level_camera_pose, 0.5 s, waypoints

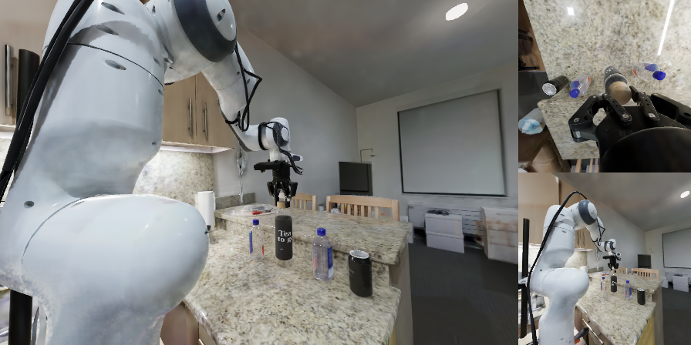R 91 120 713, 0 100 2, -71 -1 70, 50. Camera 387, 0 -2 100, 100 4 0
R523530428500600502429499570050

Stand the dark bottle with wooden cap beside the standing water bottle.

R534538433500600499429500570009
